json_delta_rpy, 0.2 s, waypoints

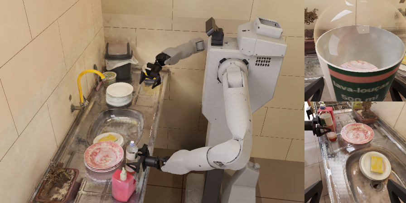R 493 -35 314, 36 82 -45, 92 -38 5, 88. L 511 419 113, 98 -18 -11, -18 -98 3, 88. Base. Head 0 44. Camera 233 1597 1315, 11 -82 -56, -99 -14 0

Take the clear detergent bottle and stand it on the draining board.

{"right": {"position": {"x": 0.1, "y": -0.1, "z": 0.0}, "grip": 1.00}, "left": {"position": {"x": -7.0, "y": 2.8, "z": 8.4}, "rotation": {"roll": -0.1, "pitch": -0.9, "yaw": 0.1}, "grip": 1.00}}
